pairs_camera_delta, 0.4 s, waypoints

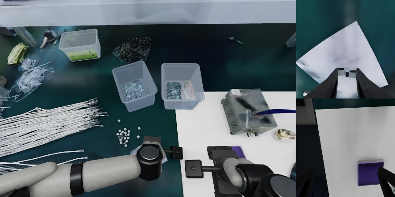R 207 232 458, 2 54 84, 4 -84 54, 89. L 15 231 607, 3 50 86, -8 86 -50, 26. Camera 669, -3 -49 -87

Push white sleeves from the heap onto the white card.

R: grip=-1 | L: position x=+2 y=+4 z=+10 rotation rx=+0.6 ry=+0.2 rz=+0.2 grip=+13
